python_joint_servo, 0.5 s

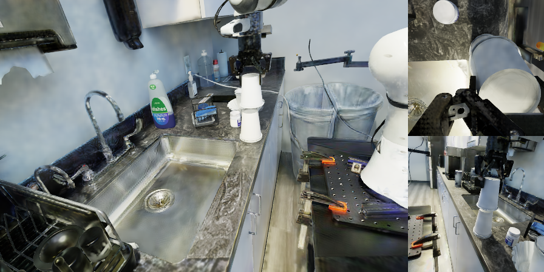R joints 111 22 -136 -141 18 123 -124, 406 -172 220, 0 0 -100, -100 5 0, 67. Camera 277 564 431, 37 -80 -48, -93 -35 -14
arm.servo_j([1.938, 0.390, -2.367, -2.456, 0.307, 2.153, -2.168])
arm.gripper.move(0.067)

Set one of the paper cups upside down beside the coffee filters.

arm.servo_j([1.787, 0.221, -2.372, -2.355, 0.168, 2.192, -2.230])
arm.gripper.move(0.066)
